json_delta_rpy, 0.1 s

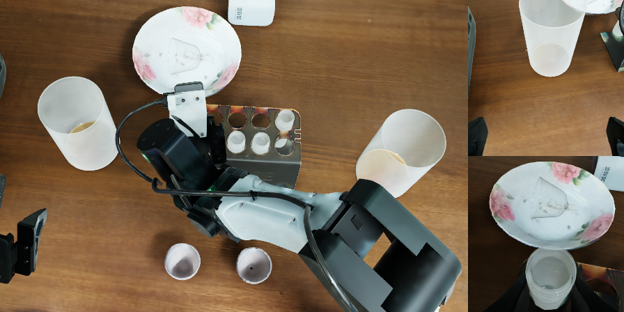R 381 47 102, 86 10 -50, 14 -99 4, 28. L 193 269 196, 75 -17 -64, -22 -98 0, 86. Camera 4 3 856, 38 -4 -92, 1 -100 4

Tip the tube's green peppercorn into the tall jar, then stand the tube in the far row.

{"right": {"grip": 0.24}, "left": {"grip": 0.88}}
